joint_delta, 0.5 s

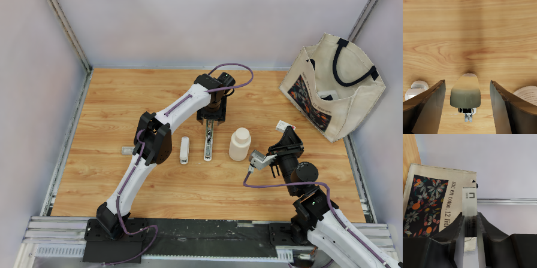R joints 33 27 10 17 20 -90, 269 -245 235, 97 22 -1, 1 0 100, 15. L joints -39 143 137 -69 -12 -35, 406 -5 78, 31 2 -95, -5 -100 -3, 54. Camera -174 10 970, 50 2 -86, 2 -100 -1

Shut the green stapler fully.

R500500500500500500497 L504495509491520507499
